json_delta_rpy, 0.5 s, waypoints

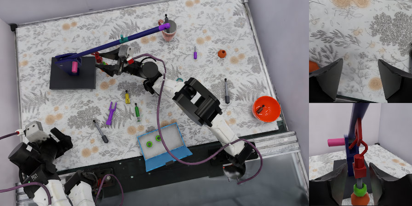R 452 166 161, 35 87 35, 93 -37 -1, 39. L 181 385 64, 61 10 -78, 32 -94 13, 64. Camera 116 9 883, 18 -3 -98, -18 -98 0

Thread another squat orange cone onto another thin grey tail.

{"right": {"position": {"x": -30.3, "y": -99.9, "z": -50.9}, "rotation": {"roll": -11.6, "pitch": 16.2, "yaw": -12.1}, "grip": 0.44}, "left": {"position": {"x": -63.8, "y": 90.4, "z": -4.3}, "rotation": {"roll": 2.3, "pitch": 16.6, "yaw": 18.1}}}
